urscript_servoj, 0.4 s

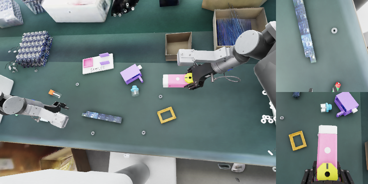R joints 56 68 -66 -83 25 6 75, 412 -272 136, 0 54 -84, 100 0 0, 42. L joints -53 84 81 -124 8 21 -61, 282 284 69, 9 -8 -99, -94 32 -11, 48. Camera 152 -204 737, 33 19 -92, 6 -98 -18
servoj([0.9784, 1.1942, -1.1511, -1.4566, 0.4306, 0.1033, 1.3026]) # right
rq_move(103) # right
servoj([-0.9203, 1.4651, 1.4150, -2.1694, 0.1395, 0.3681, -1.0693]) # left
rq_move(80) # left

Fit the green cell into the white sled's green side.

rq_move(149) # right
servoj([-0.9231, 1.4903, 1.4356, -2.1552, 0.3278, 0.1509, -1.1462]) # left
rq_move(79) # left
